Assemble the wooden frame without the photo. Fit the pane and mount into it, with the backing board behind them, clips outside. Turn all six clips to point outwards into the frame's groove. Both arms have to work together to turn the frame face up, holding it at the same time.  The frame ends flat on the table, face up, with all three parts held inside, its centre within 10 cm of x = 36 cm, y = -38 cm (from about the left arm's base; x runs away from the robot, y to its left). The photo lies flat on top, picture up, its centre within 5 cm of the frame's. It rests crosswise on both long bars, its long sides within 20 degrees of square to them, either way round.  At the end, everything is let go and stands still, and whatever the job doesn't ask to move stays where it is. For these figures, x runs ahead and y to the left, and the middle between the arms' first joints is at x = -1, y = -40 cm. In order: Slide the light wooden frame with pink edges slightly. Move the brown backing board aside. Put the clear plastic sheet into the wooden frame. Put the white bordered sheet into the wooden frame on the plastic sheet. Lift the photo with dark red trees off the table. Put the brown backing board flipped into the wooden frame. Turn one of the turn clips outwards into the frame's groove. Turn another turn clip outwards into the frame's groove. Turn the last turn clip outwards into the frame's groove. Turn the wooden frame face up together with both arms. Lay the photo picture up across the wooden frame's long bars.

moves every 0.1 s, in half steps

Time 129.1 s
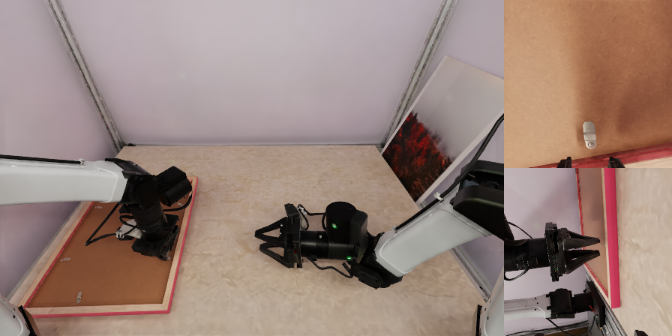C540 R503622324404520520519598496050 L446640327500600500521500598020

hold
L500502500
L500504500
L500510500
L500516500
L502524499
L502526499
L502528499
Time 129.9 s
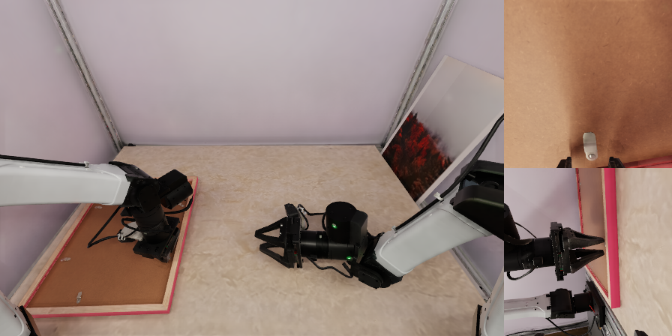C540 R503622324404520520519598496050 L446642327500600500521500598020

L504526500
L504518500
L505512502
L504506500
L504506500
L504506500502500499495
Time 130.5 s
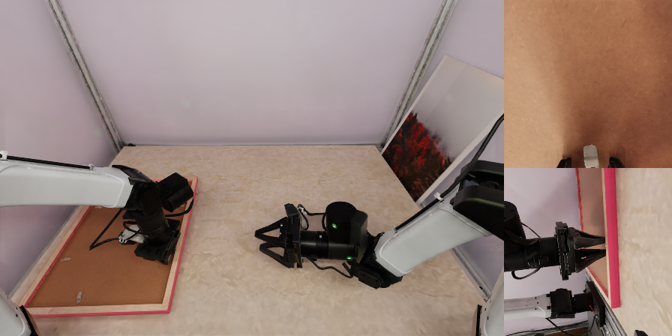C540 R503622324404520520519598496050 L446644327500600500521500598019

L503506501502500499495
L502506499502500499494
L501506497500502500494
L503506496500502500495
L501506497500502500495
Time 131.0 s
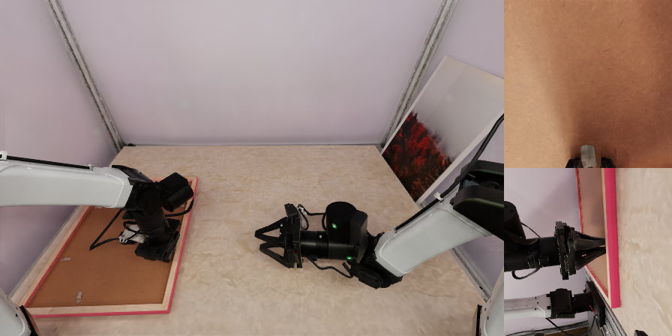C540 R503622324404520520519598496050 L446644328500600501521499598010

L501506497500502500495
L499506498500500500495
L499506498500500500495
L499506498500500500495
L499506498500500500495
L501506497500542500507
L501506497501584502500
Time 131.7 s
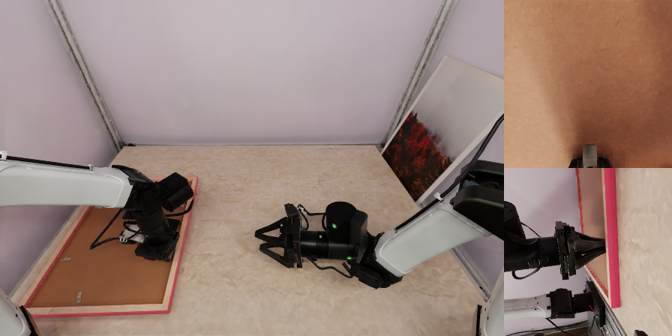C540 R503622324404520520519598496050 L446644328500600501526499597007

L501506497501624502500
L499506498501644502500
L499506498500656504500
L500506496500660504500
L500506496500664504500
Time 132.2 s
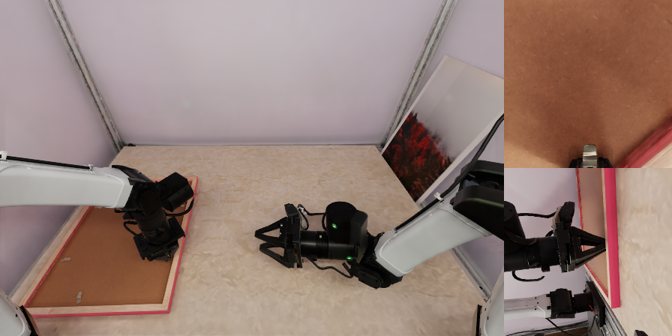C540 R503622324404520520519598496050 L447644328501600501586499551007

L498506496500664504500
L497506495500666504500
L497506495500666504500
L495506496500666504500
L496506493500666504500
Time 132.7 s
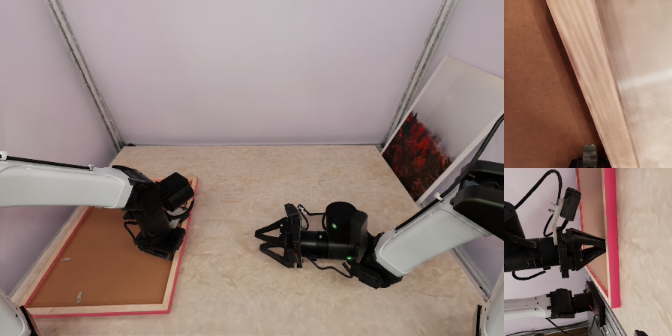C540 R503622324404520520519598496050 L447644327501600500593499463007

L496506493500666504500
L496506493500666504500
L496508493500668504500
L495510491501672506500
L495510491500630504500
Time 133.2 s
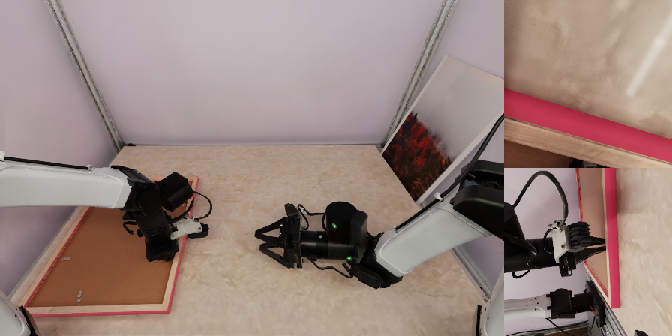C540 R503622324404520520519598496050 L447644327501600500530500405007

L495508491498586505500
L494506492497548504500
L495506491497528504500
L494506494497518504500
L496506493497514504500
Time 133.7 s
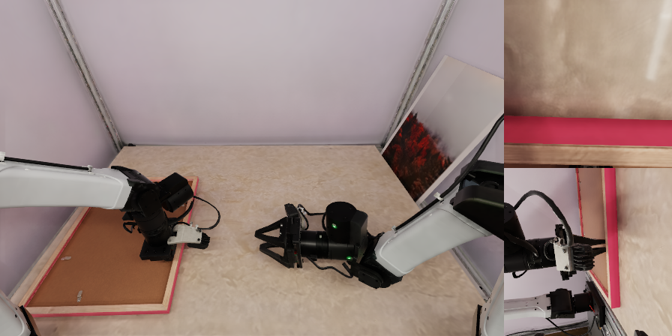C540 R503622324404520520519598496050 L447644327501600500505500400007

L494506494497510504500
L496506493497510504500
L494506494496508502500
L494506494497508504500
L494506494497508504500
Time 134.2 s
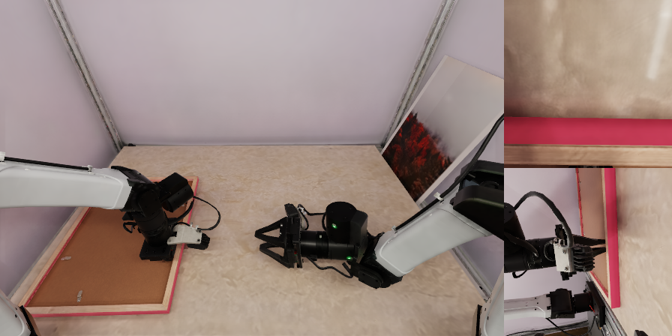C540 R503622324404520520519598496050 L447644327501600500504500400007

L496506493496508502500
L494506494496508502500
L494506494497508504514
L496506493497506504510
L495506491496506502507
L493508483492506502500
